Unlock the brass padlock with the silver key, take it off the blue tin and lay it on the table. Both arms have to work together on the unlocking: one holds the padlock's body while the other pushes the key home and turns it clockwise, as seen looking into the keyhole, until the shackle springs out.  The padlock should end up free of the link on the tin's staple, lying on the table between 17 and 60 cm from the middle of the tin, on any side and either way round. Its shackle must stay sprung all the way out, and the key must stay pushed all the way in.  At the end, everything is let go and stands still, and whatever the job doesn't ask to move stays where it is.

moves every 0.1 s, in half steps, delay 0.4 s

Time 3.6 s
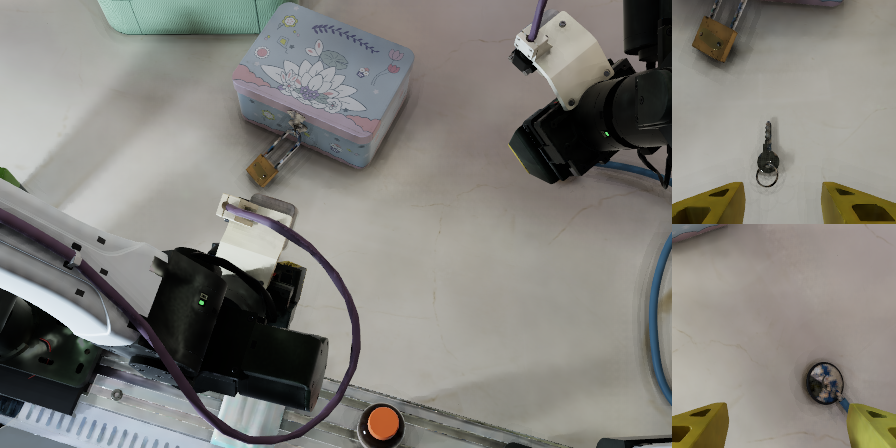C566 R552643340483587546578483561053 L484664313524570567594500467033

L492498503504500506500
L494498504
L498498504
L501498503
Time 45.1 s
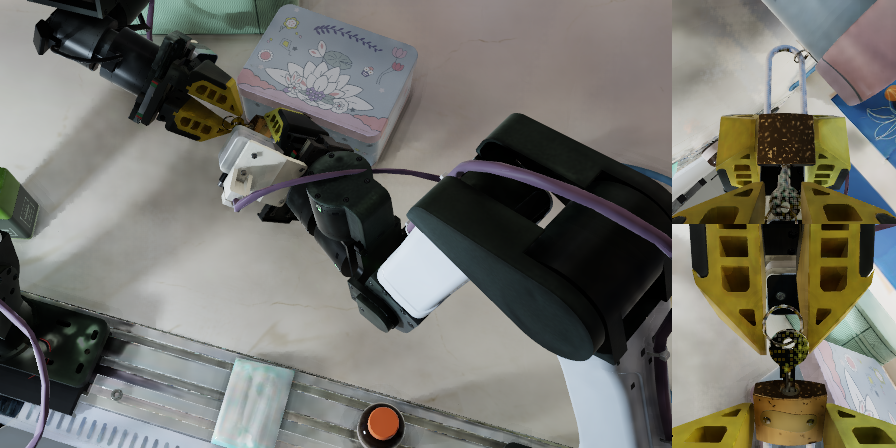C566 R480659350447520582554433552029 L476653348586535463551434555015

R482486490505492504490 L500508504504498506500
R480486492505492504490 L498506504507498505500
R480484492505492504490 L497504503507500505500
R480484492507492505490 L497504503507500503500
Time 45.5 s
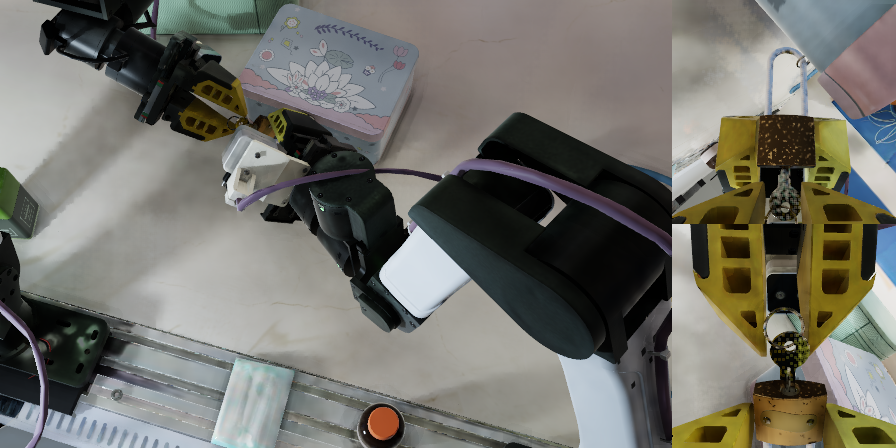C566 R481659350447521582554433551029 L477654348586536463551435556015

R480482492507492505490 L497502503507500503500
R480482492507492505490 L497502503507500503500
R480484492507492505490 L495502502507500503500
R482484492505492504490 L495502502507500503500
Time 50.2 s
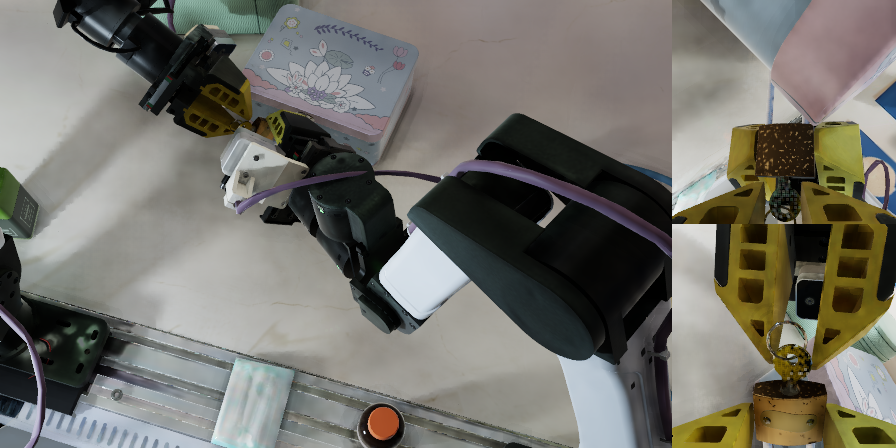C566 R481659350447521582553433552029 L477655348575549456565432534015

R488484497504496506490 L498506510546542510500
R488484497504496506490 L500506511546542510500
R489482500504496506490 L499506513538532507500
R489482500506496507490 L499504513529522503500
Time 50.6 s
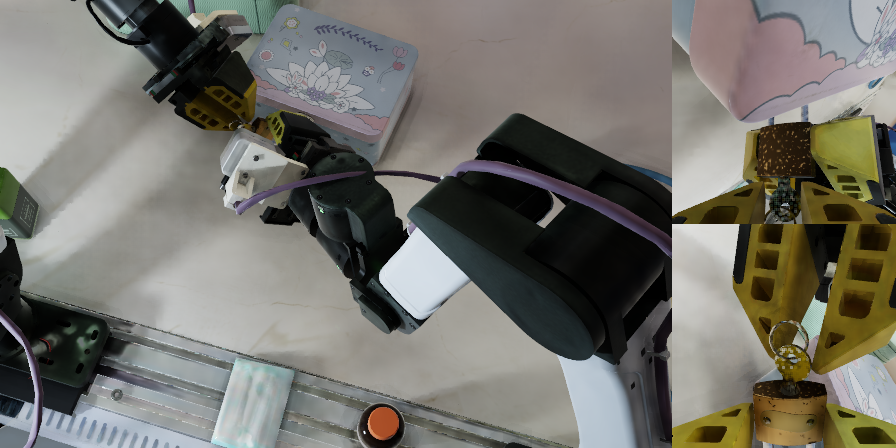C566 R480659350446521582553433552029 L478654348563561452573432510015

R491482501505496509490 L501504513523514501500
R491482501505498509490 L501504513520512500500
R491480501505498509490 L500504515519510501500
R493482501505498509490 L502504516520510500500
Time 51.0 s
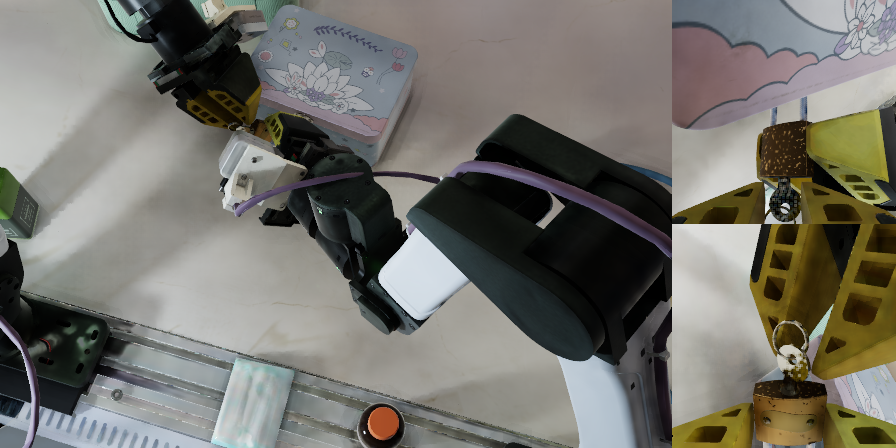C566 R480660349446522581552432552029 L478654348553570452576436491015

R493482501505498509490 L502504516520510500500
R495482502505498509490 L502504516520510500500
R495482502505500509490 L504504517520510500500
R495480502505500509490 L504504517520510500500
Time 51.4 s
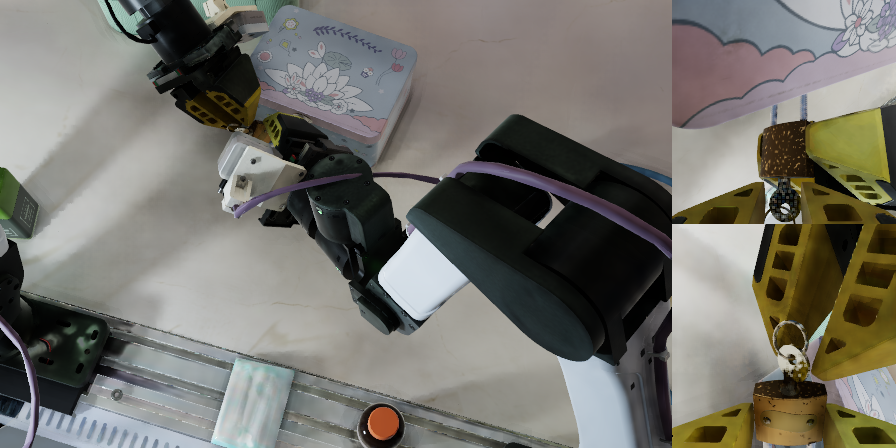C566 R480660349445522581551432552029 L477654347552571452576436488015

R495482502505500509490 L504504517520510500500
R495482502505500509490 L504504517518508499500
R494480504505500509490 L504504517518508499500
R494482504505500509490 L504504517508498497500
R494482504505500509490 L504504517499488493500
R494480504505500509490 L502504516489476489500
R494480504505500509490 L503506514479468487500
R496482505505500509490 L505506515475462483500
R500482506506502507490 L508506516475462483500
R501482509506502507490 L511508520475462481500
R502482510506502507490 L511508520475460481500
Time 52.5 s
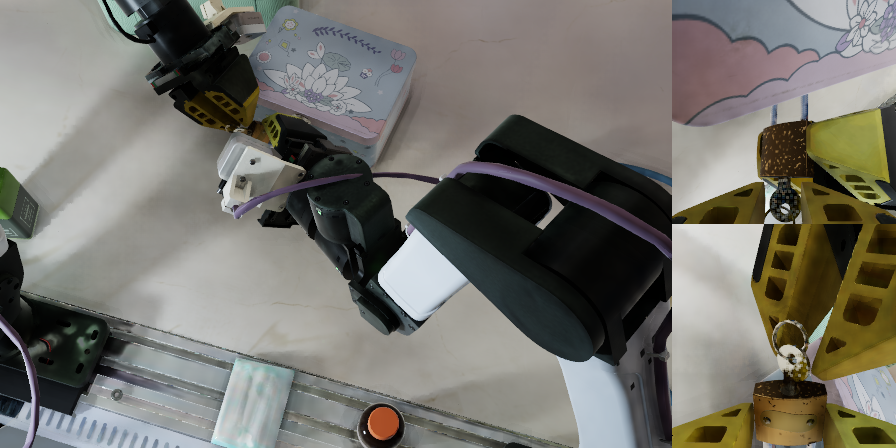C566 R479660349445521580551432553029 L477654347554568451576436494015

R502482510506502507490 L511506520476460479500
R503482508507502505490 L511506520476460479500
R501482509506502507490 L513506521478462480500
R502482510506502507490 L513506521479464483500
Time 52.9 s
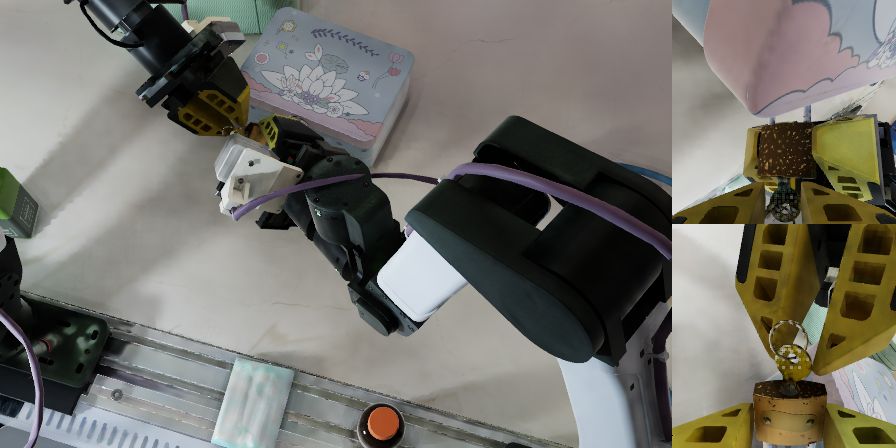C566 R479659348444521580551433554029 L476655346566558451572434519015

R501482509506502507490 L513504521493474486500
R501480507506502507490 L510502522504486491500
R500480506506502507490 L509502521513494495514
R498480506506500507490 L508502518515498495500
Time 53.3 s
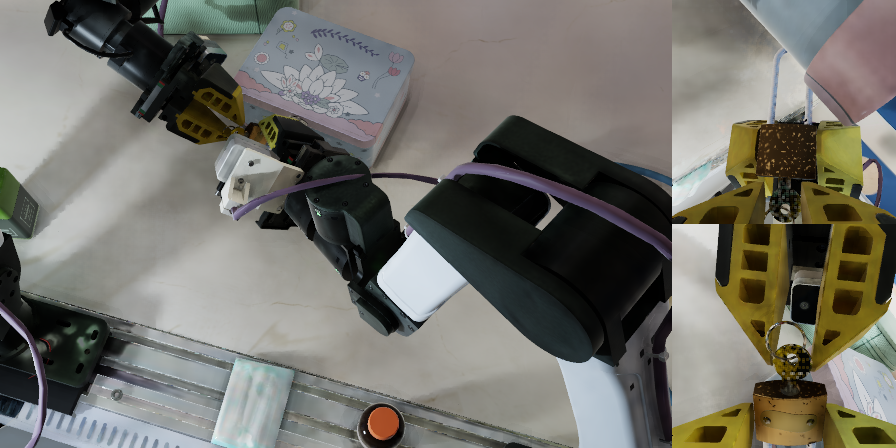C566 R479659348444521580551433554029 L476655346577545456563435544015

R501486507505502504490 L506498511513500495496
R536530517493516491490 L503488493497500497495
R551550523487520484490 L501488487494500498495
R549550523487520484490 L500488485492500499500
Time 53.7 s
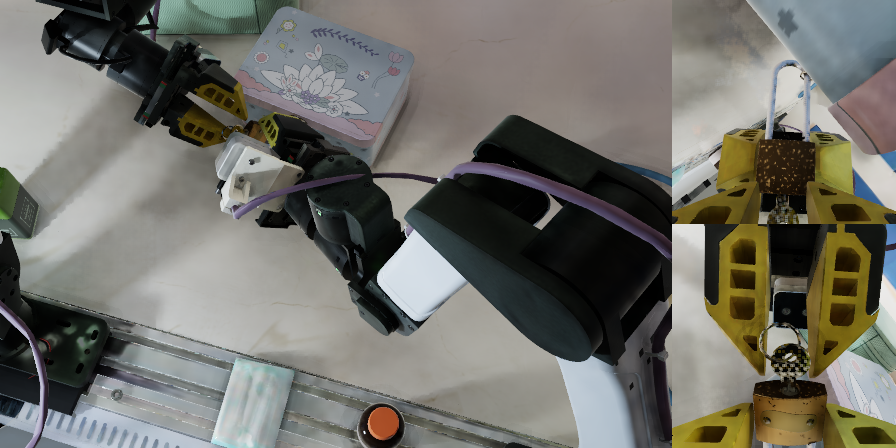C566 R479659349443520580552433553029 L476656348584539462555438555020

R544550518487518484490 L499488487492500499500
R540550514487516484490 L500488489494500498500
R531546509487514484490 L499488491
R520540504488510486490 L499488491
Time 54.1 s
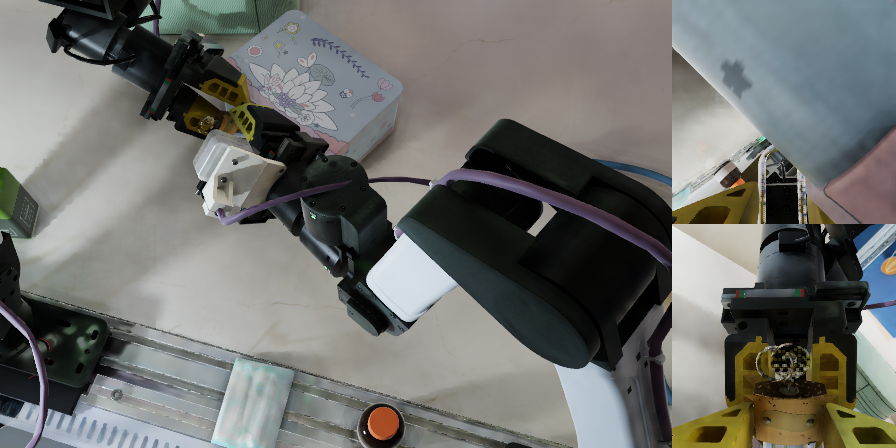C566 R472650347436508576554434553029 L477657351584541465554432550020

R513532501492506488490 L501488492
R507526499493504491490 L502488494
R505520498494502493490 L502490496
R502516496496500494490 L501494498
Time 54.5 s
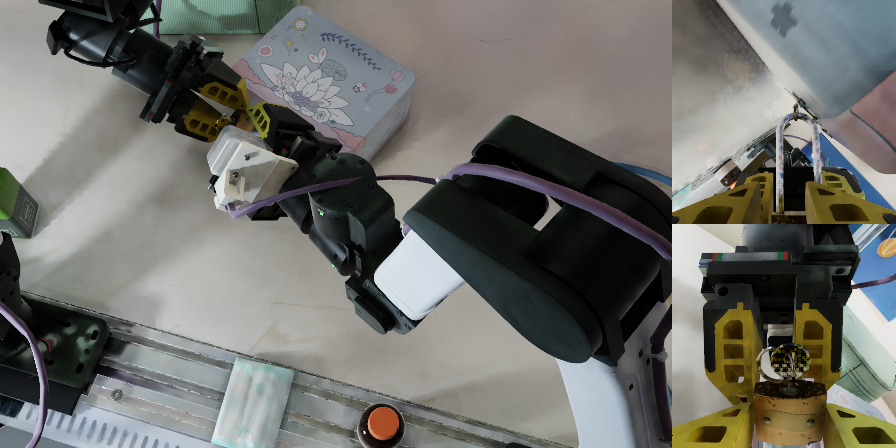C566 R476653349440511579555434551029 L477658350584541465554433551019

R500510496
R497502497 L501498503501500498510
R496496498 L501500503501500498510
R499498502500500500490 L497498501500500500510
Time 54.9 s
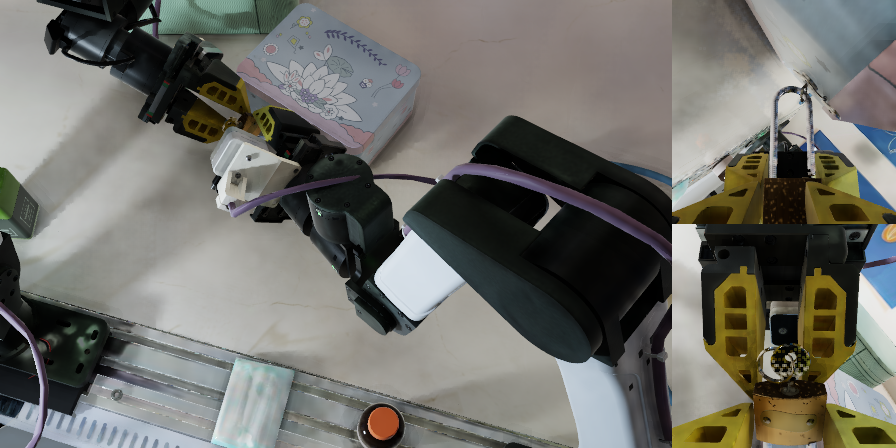C566 R477655349442515580554433551029 L477656349584541464554433551019

R503502503498502499490 L496496500500500500505
R507506505497504497490 L494494500
R508506506 L493494501
R507502505 L495496502
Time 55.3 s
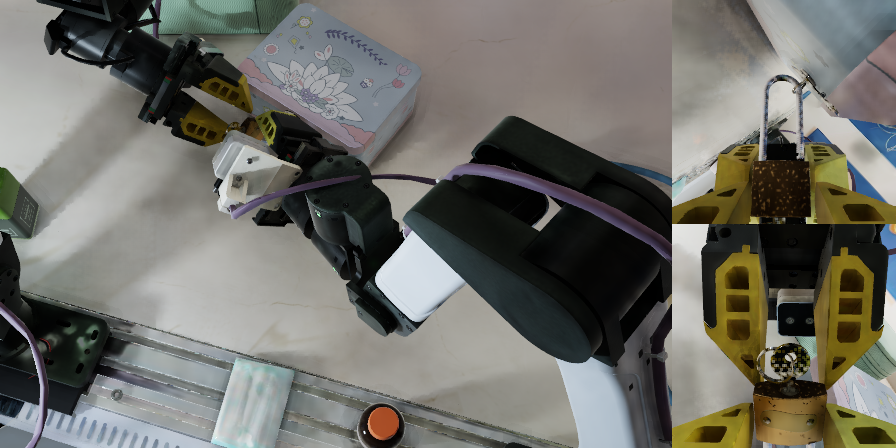C566 R478657349443518580553433552029 L477656349584540464554434552029

R503498503 L496496505
R503496503 L498498506
R503496503 L498498506
R503496503 L498498506
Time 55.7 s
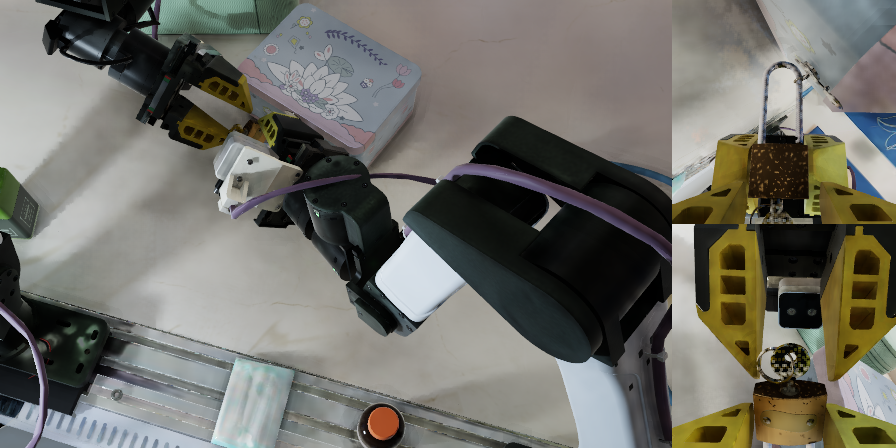C566 R478659349444520581552433553029 L477655348584540463554434553032

R503496503 L498498506
R503496503 L498498506
R503496503 L498500506
R501496503 L498500506
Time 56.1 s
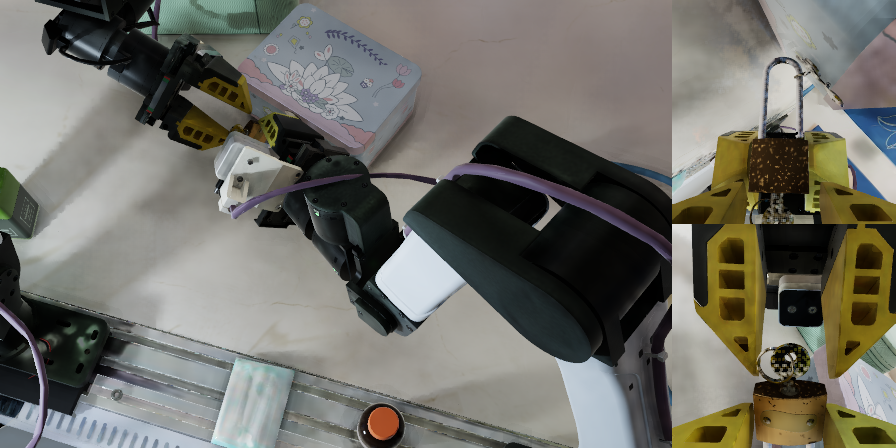C566 R479659349445520581552433553029 L477655348584539463554434552032

L500500506
L500500506
L500500504
L500500504
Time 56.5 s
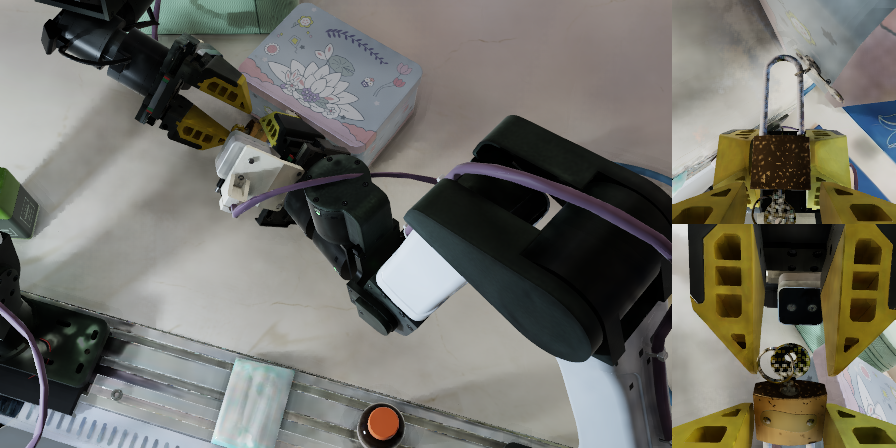C566 R479659349445520581552433553029 L477655348584539463554434552032

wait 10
L474484504
L451466508
L451468503
L458466508502504510500
L463464515501508518500
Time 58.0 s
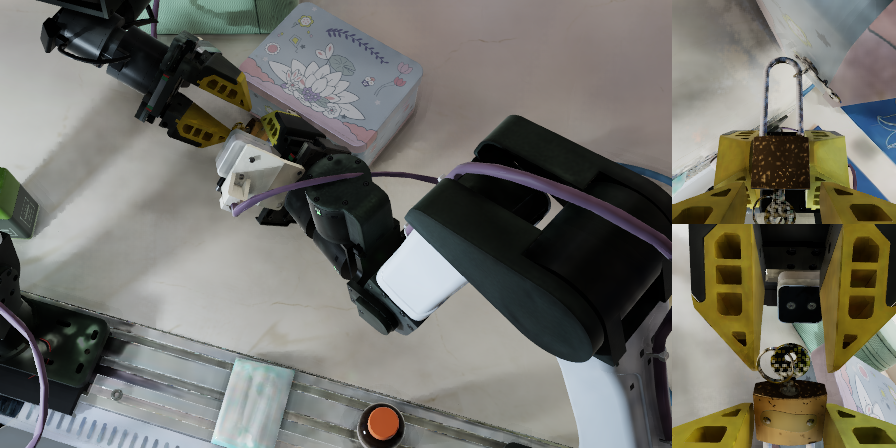C566 R479659349445520581553433552029 L477655349584540463554433552032

L473472513502508516500
R494502504498510495490 L477470525503506523500
R490504509496518490490 L481472525500506530500
R491504511496520490490 L486476522500506526500
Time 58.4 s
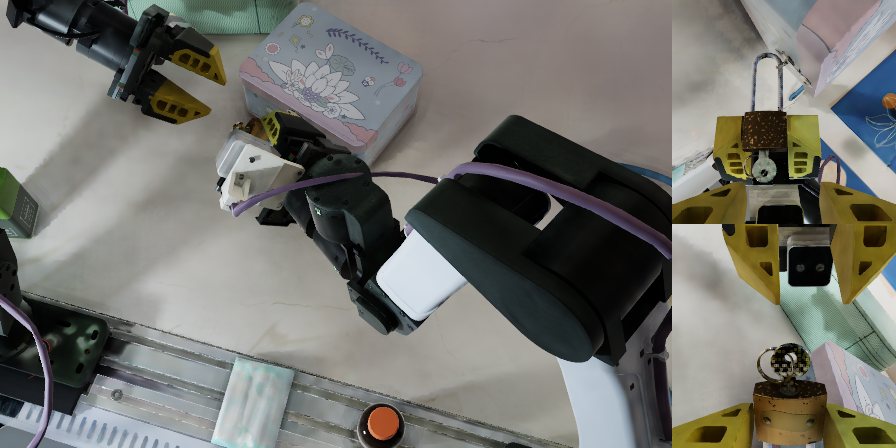C566 R479659349445520581553433552029 L470649354585540467552432552032

R489504511492524488490 L485476531498504530500
R494508510491528485490 L483480530494502534500
R496508509492524488490 L485488526494502530500
R498508510491526485490 L489508506488502523500
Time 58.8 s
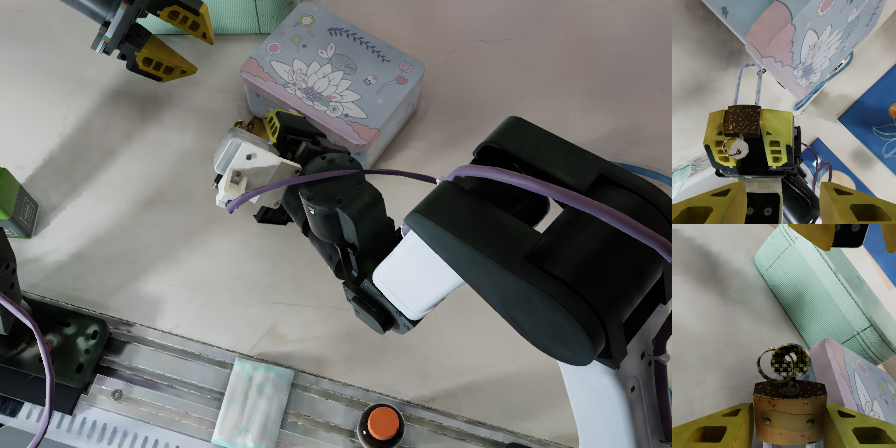C566 R479659350450522583553432550029 L468641362582549470558432546032

R502510510490530483490 L489530485482502518500
R500508511489534480490 L492534482481504514500
R501506509489538480490 L495530485485504511500
R506508507488540478490 L496528488487504510500
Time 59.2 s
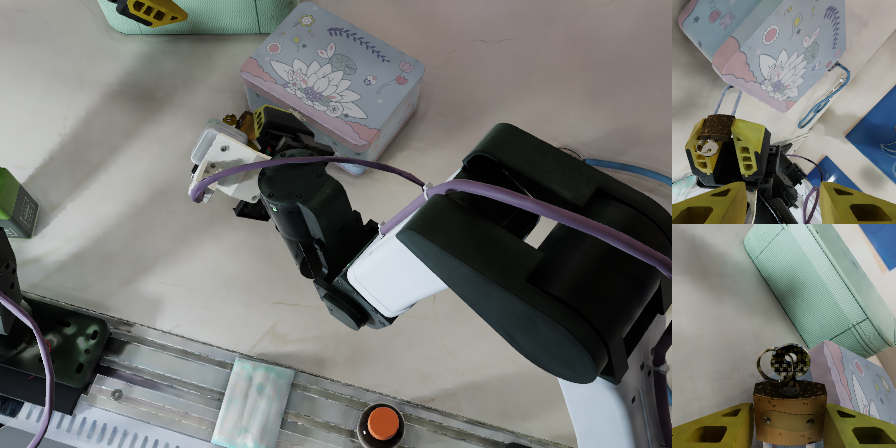C566 R478659351460527588554430546029 L467633370577559475564435541032

R511514505486540477490 L498526490490504509500
R514522504485540474490 L499522493491502507500
R514530502486540472490 L498512495494502504500
R515538500484540470490 L500506496
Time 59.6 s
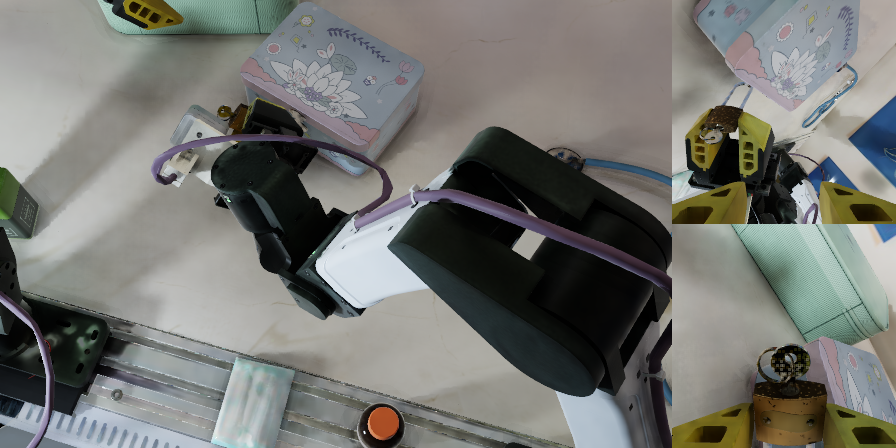C566 R476658354476532592555427540029 L466634369574561473566439543032

R518550499483540467490 L502502496
R523562497480542464490
R528564496479542461490
R530562495479542461490
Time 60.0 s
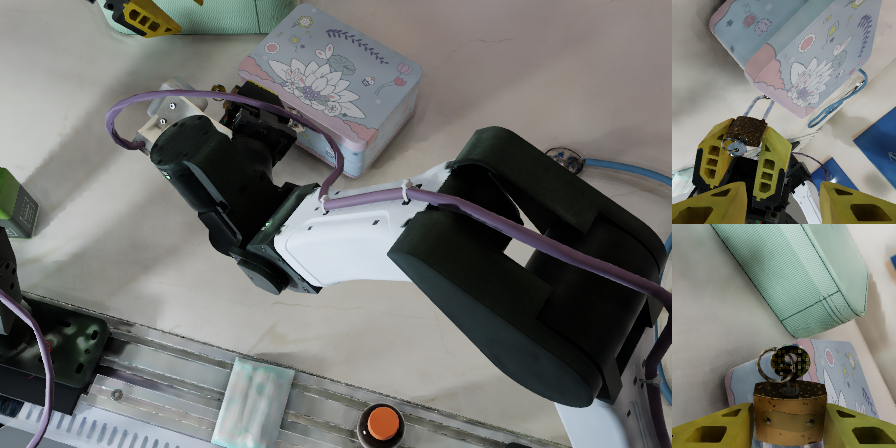C566 R476653356494536593557425533029 L465637369572562470568443546032

R534560492480542459490
R544562477485530463490
R556564465488520467490
R564564455490512468490
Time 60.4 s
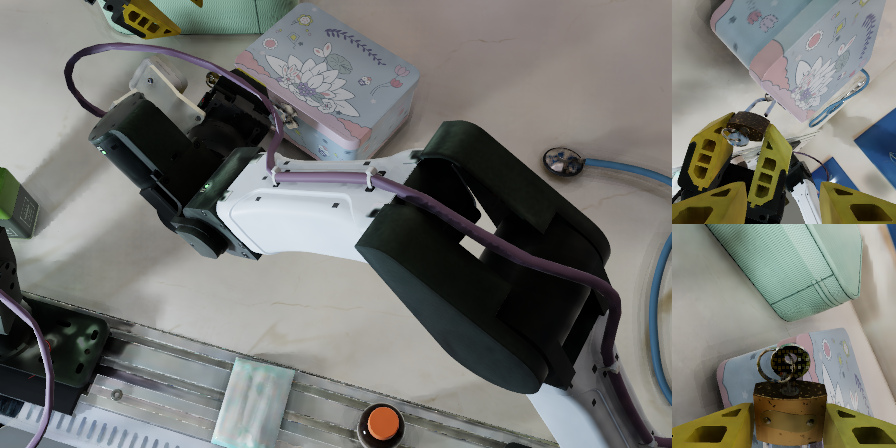C566 R474654359513541590557423527029 L465637368572562469568443546032

R563558459493508471490
R557544461497506477490
R551530465499504482490
R533508477502502490490
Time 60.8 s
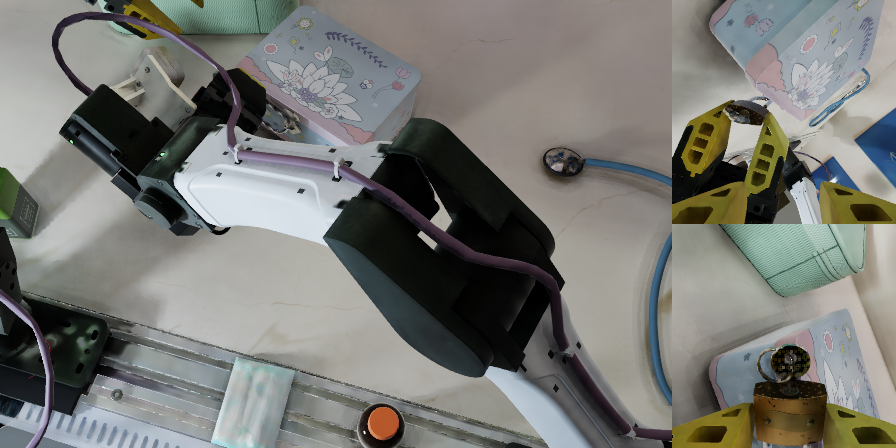C566 R476657359527545585556421524029 L465637368572562469569443546032

R524496484506502496490
R521492485508502497490
R524498484507502494490
R521500487503502493490
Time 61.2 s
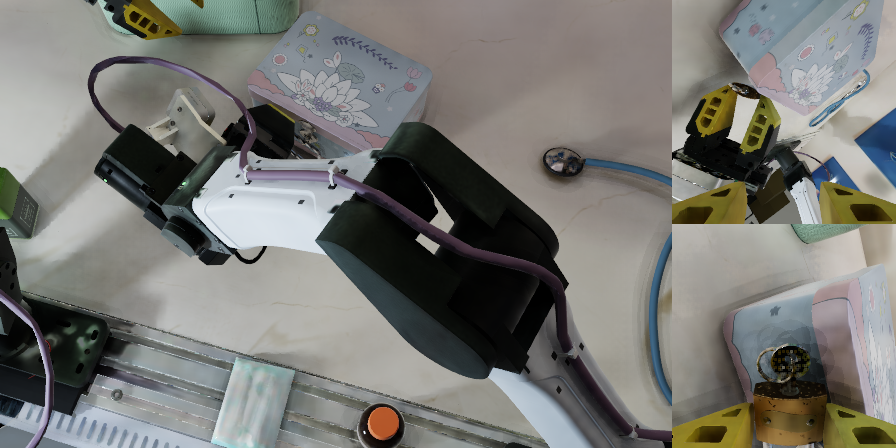C566 R484665354532546582549417528029 L465637368572562469569443546032

R519502486503502493490
R521502485503502493490
R525504482503502493490
R525504482503502493490
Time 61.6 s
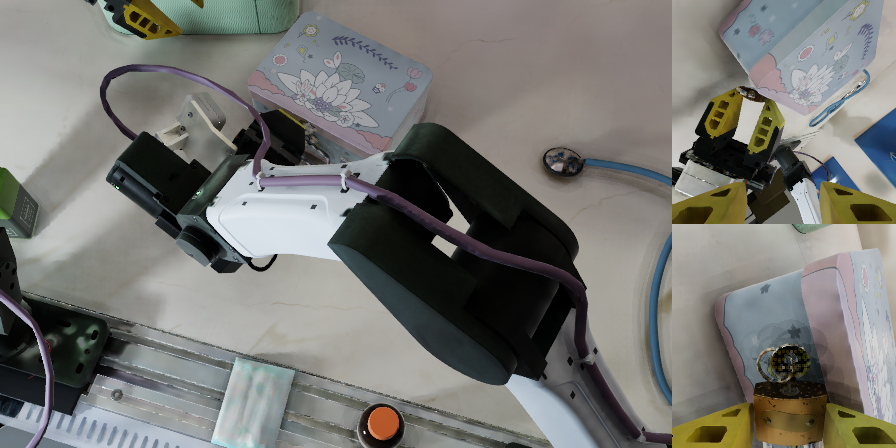C566 R487665352532546583550418527029 L465637368572562469569443546032

R521502487503502493490
R515500491503502493490
R512498492503502493490
R512498492503502493490
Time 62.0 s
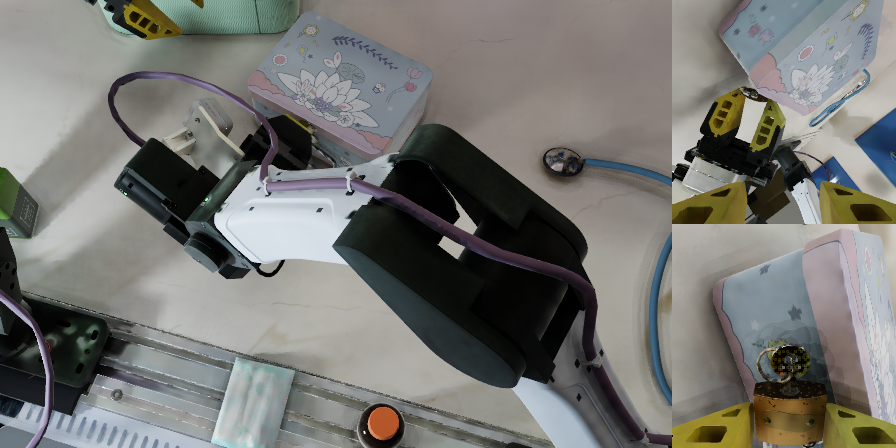C566 R488666351532546583550418527029 L465637368572562469569443546032

R512500492504502491490
R512500492504502491490
R509500493503502493490
R507498494502502494490
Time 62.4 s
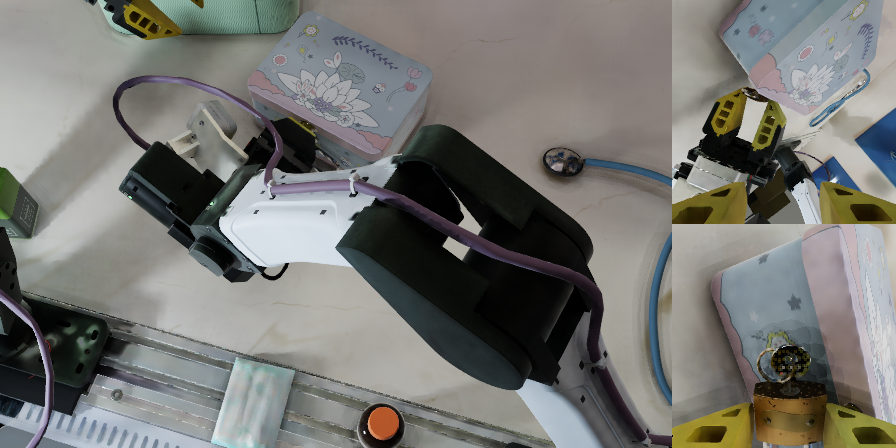C566 R489666351532546583550418526029 L465637368572562469569443545032

R504500495
R504502495
R503502497
R503504497
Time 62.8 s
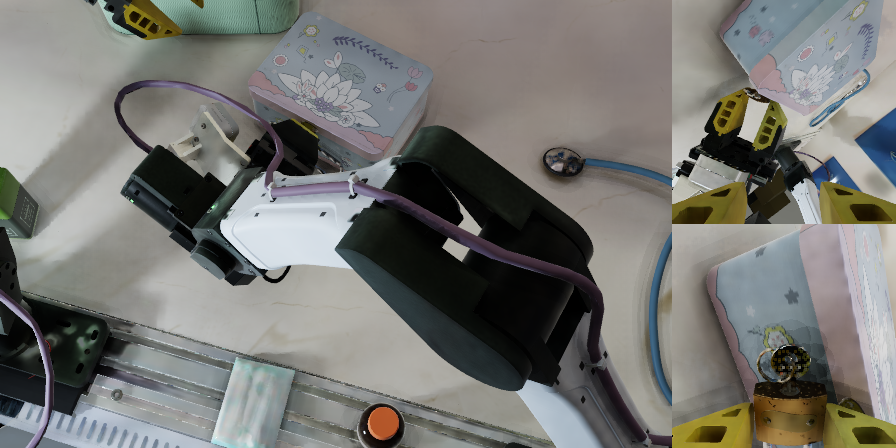C566 R490666350533544583549416525029 L465637368572562469569443545032

R503504497
R503504497
R503504497
R503504499
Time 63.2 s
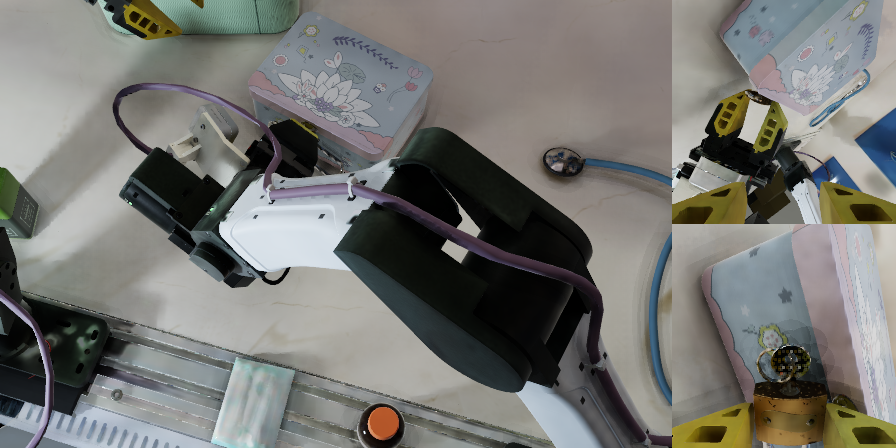C566 R490665350534543584549416524029 L465637368572562469569443545032

hold
hold
hold
hold
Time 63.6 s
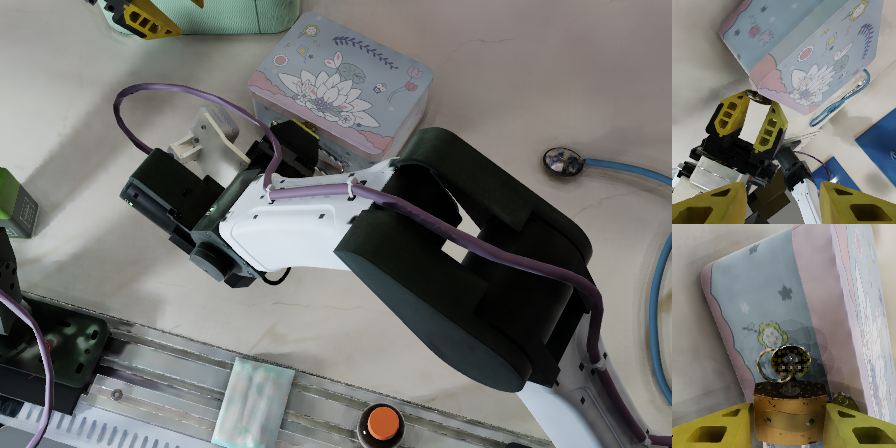C566 R490665350534543584548416524029 L465637368572562469569443545032

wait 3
L529504497505494509495
L560508492512486518495
L568512494515484521495
L570508499522478526495
L567508515527470529495
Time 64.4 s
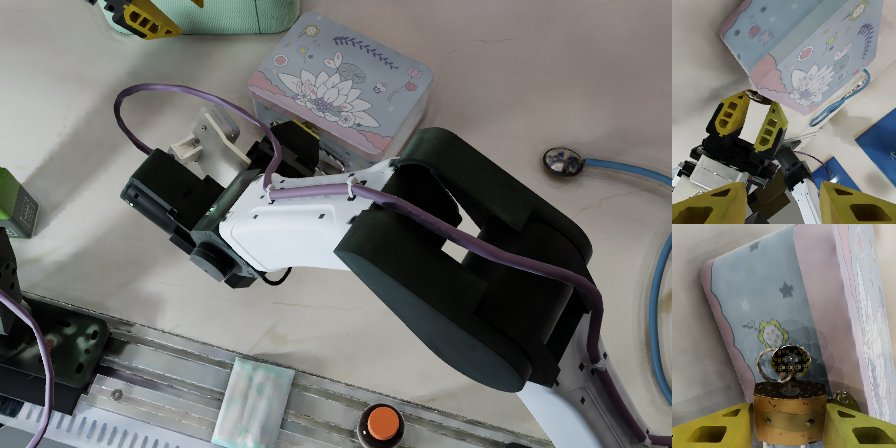C566 R491665350534543584548416524029 L465637368572562469569443546031

L557514519525468528495
L563514520525468528495
L565514525529464529495
L558512527528466527495
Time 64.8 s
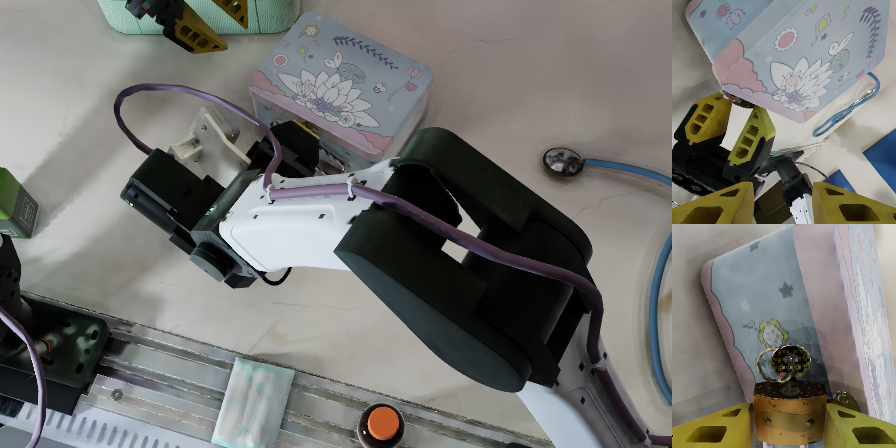C566 R491665350534543584548416524029 L478639363566569471573448545024

L562506528530464526495
L564502533533462525495
L563498537534464523495
L574496542535464521495
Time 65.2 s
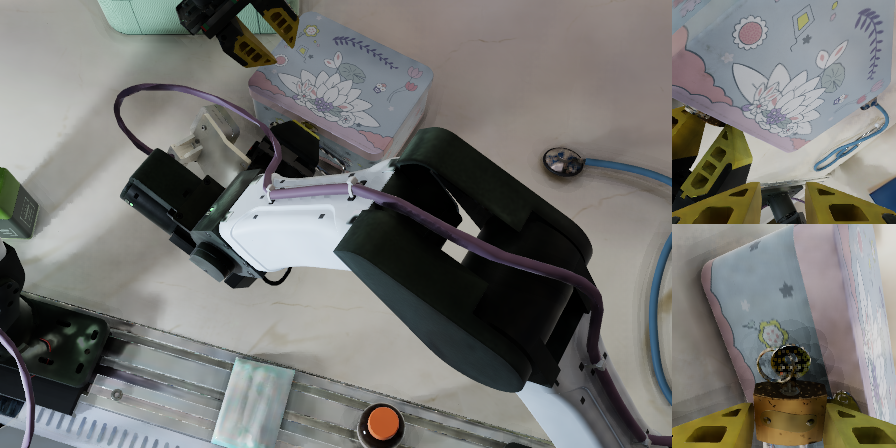C566 R491665350534543583548416524029 L490642360557580480577457547018

L577506545533462525495
L566510545531464524495
L566510539531464524500
L563508535532462526500
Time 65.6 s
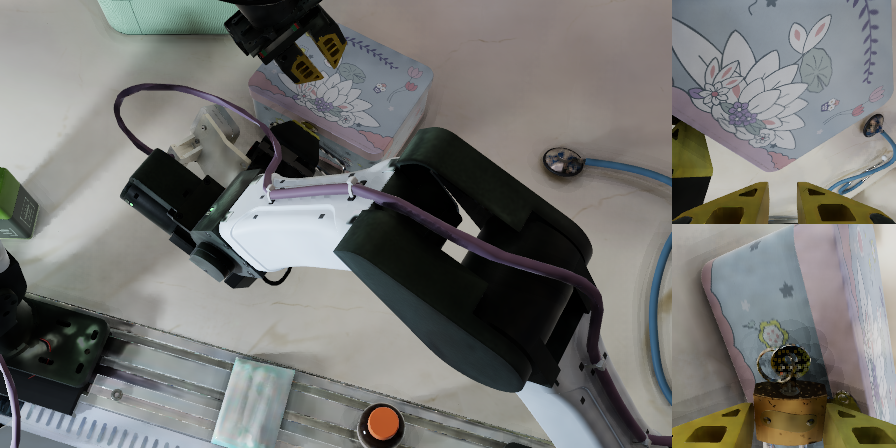C566 R490665350534543583548416524029 L501643357547588491578463550010

L555506534529464525500
L554512527529464529500
L548518524528462531500
L543516527527464529500
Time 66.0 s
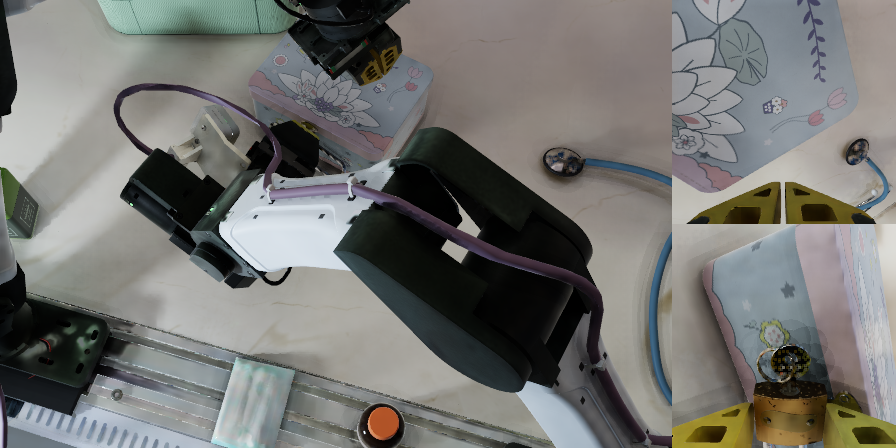C566 R490666350534543583548416524029 L513645357539592502578466553000

L526540522523468527500
L508560523522472524500
L499570528521474522500
L494572530520480515500
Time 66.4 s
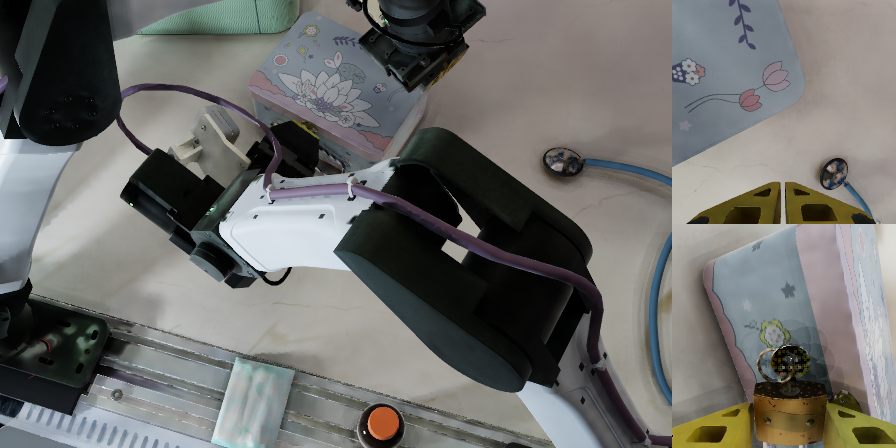C566 R490666350534543583548416524029 L529647357527595516576469558000

L496566531518484508500
L495540533519486501500
L489524543518488499500
L482508549519490497500
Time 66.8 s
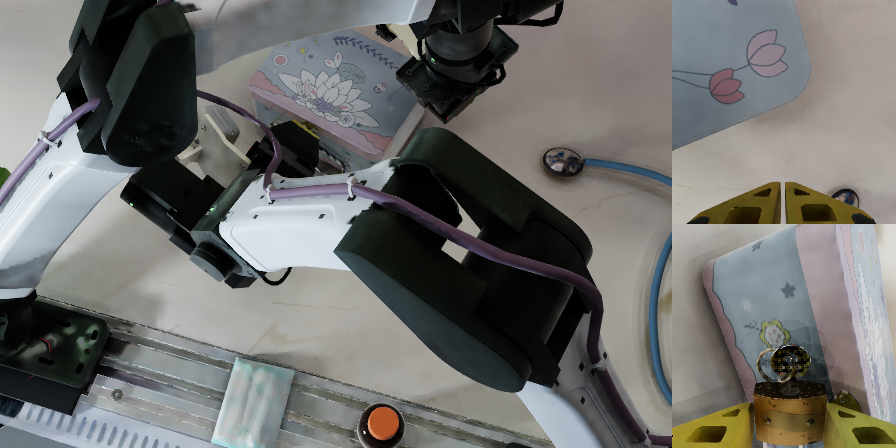C566 R490666350534543583548416524029 L534655356516597521575475562000

L476500557519486497500
L476486562519484495500
L484472565520484493500
L480468568520482493500
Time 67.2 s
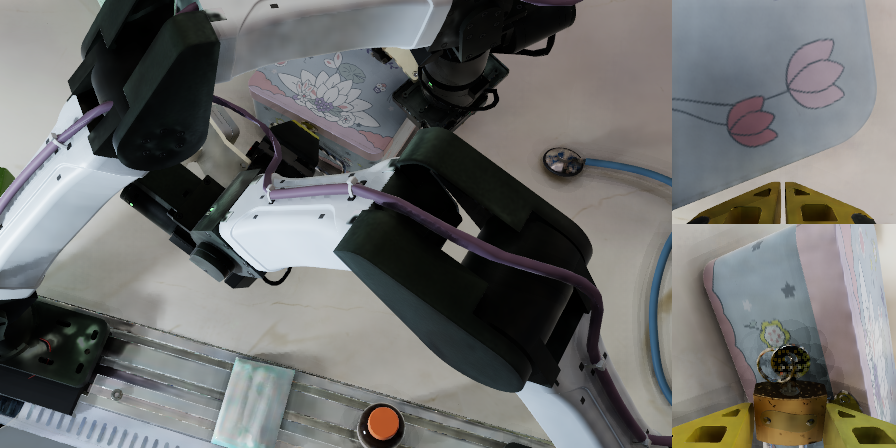C566 R490666350534543583548416524029 L532664355510597521574479564000

L479466565520482493500
L478466562520482493500
L481468557520484493500
L481466557520484493500
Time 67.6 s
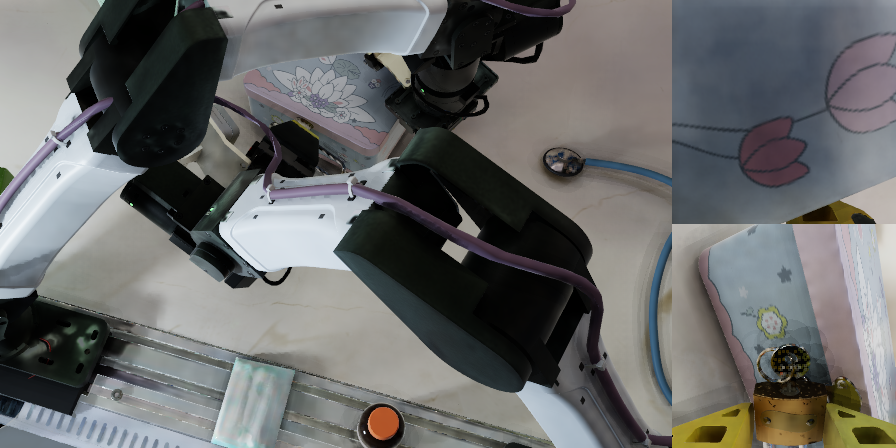C566 R490666350534543583548416525029 L530668356508598521574480565000

L480462559520484493500
L481458561520482493500
L479458561520482493500
L481460555520484493500
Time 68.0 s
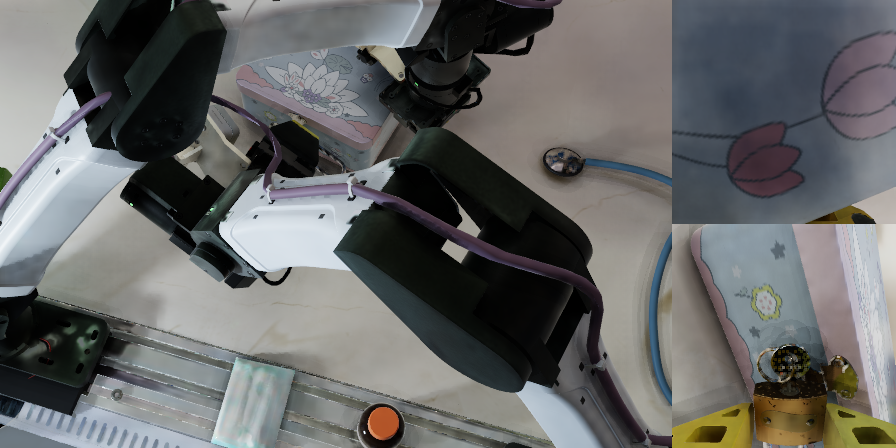C566 R490666350534543583548416525029 L528669359507598521572480566000

L486460550520484493500
L487460547520486493500
L487460547520486493500
L487460547520488493500
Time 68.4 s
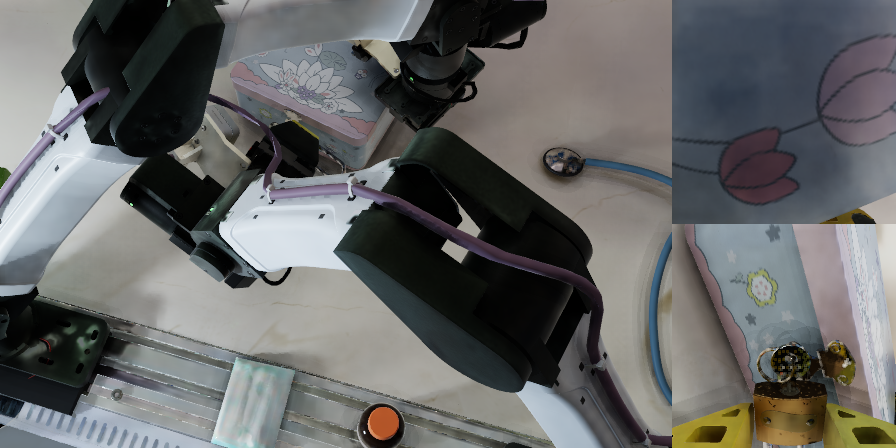C566 R490666350534543583548416525029 L527669361507598521571481568000

L487460547520488493500
L490462544519488495500
L495474533514492497500
L498492516509496499500
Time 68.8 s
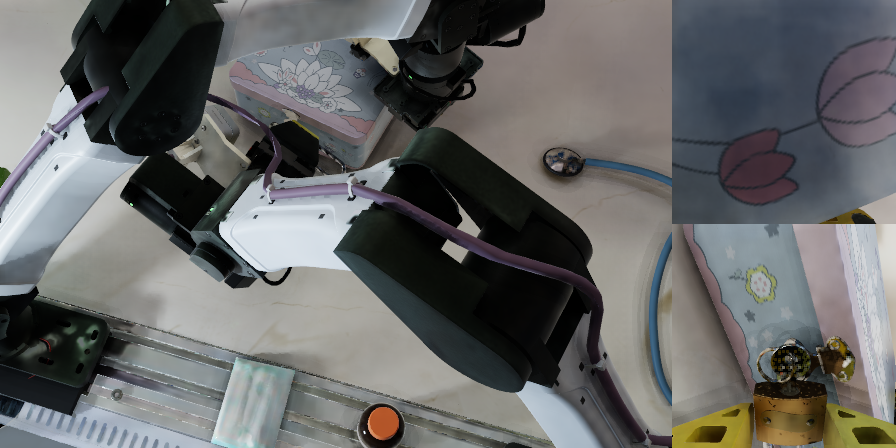C566 R490666350534543583548416525029 L527669361507597521570480569000

L500502506
hold
hold
L500502496
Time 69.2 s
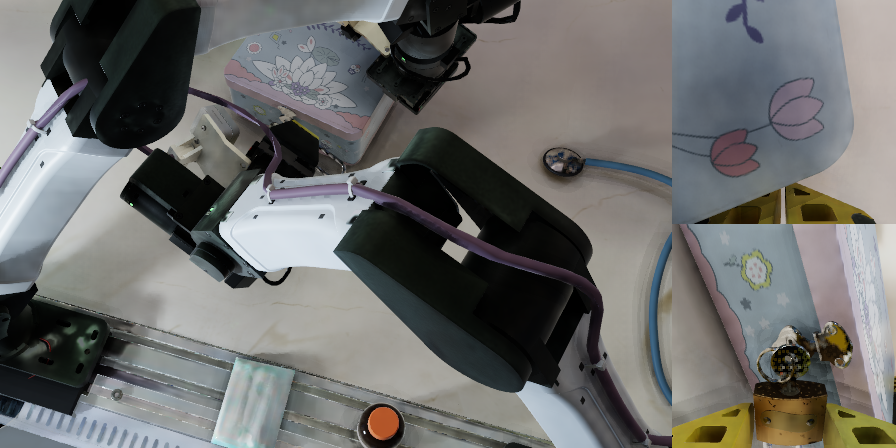C566 R490666350534543583548416525029 L525664366508596528566474571000

L500502496
L500502496
L500502496
L500502496
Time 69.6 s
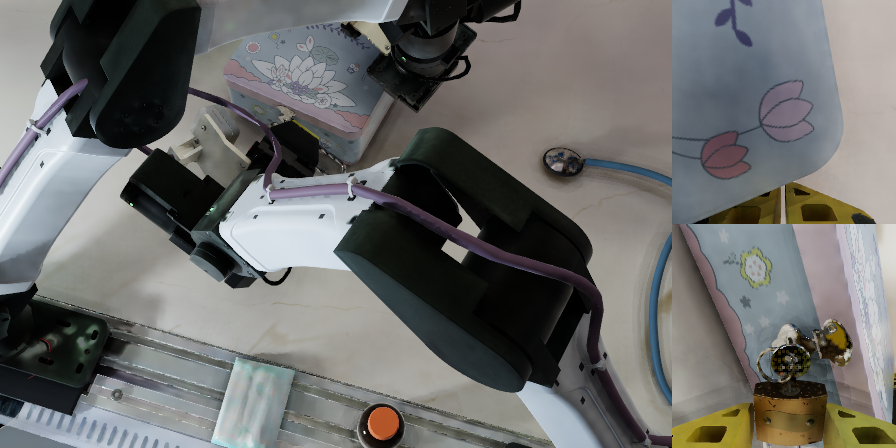C566 R490666350534543583548416525029 L525664367508595530565472571000

L500502496
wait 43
L505470498
L511442494
L518418494
R496498490489494500490 L502410494
R493498480480490502490 L479428487494502508500
R492496473473486502490 L462454482490502513500
R492488466467484501490 L436474486487506510500
R492480462464482502490 L418482494487512501500
R490478461464482502490 L409480501489514495500
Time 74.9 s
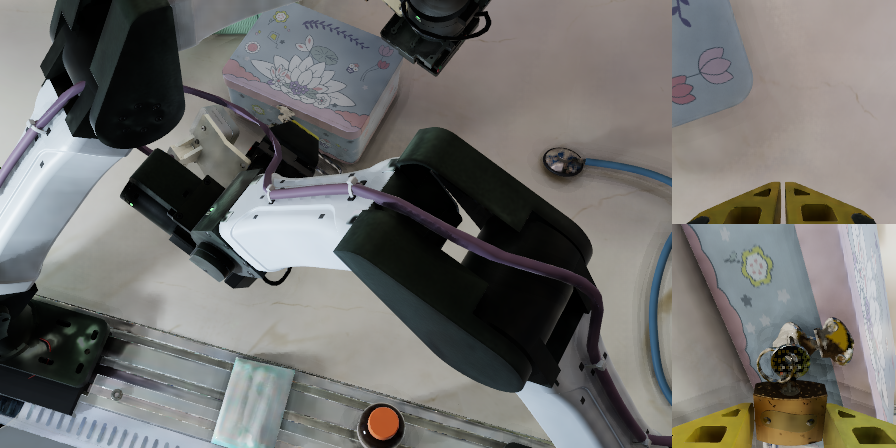C566 R490666349533545583548416526029 L529648369515593533563465570000

R490482461462480502490 L419472523494514482500
R489488459462480502490 L436476529497516477500
R490488461462480502490 L443490522496520479500
R491488464462480502490 L444494520496522479500
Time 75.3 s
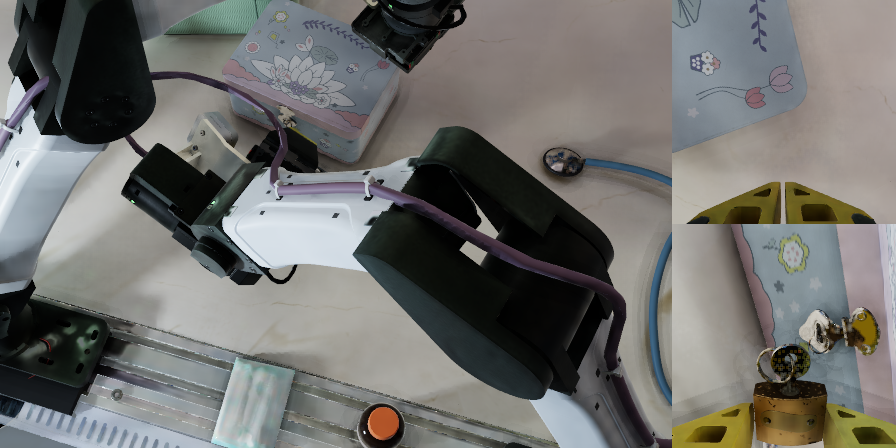C566 R489667346527556578548422540029 L518644365510596526566474570000

R490488468462480504490 L442492519494522478500
R488488471464480504490 L442488519495522476500
R489484474463482506490 L440486520497522477500
R486482477465482507490 L437488517497524477500
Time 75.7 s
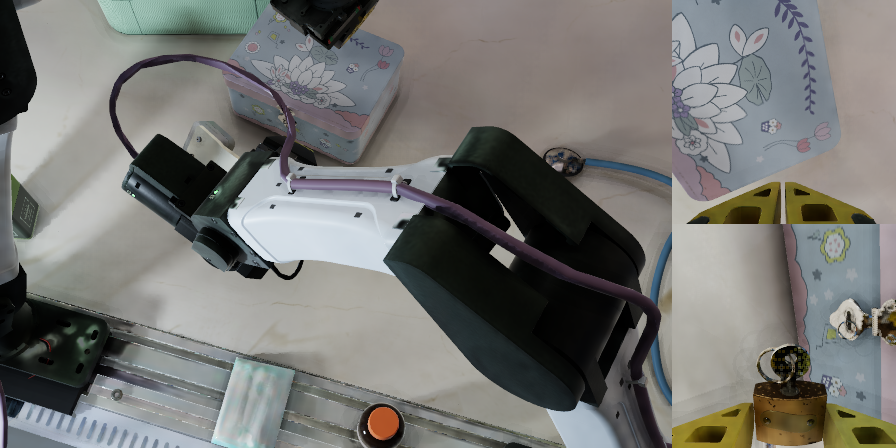C566 R488667341521568570544430556029 L503641367518596521567472569000

R487480475464482509490 L440490514496524479500
R486482472464480509490 L438490513494524478500
R486482470462480508490 L436490512494524478500
R486482470462480508490 L435492510494524478500
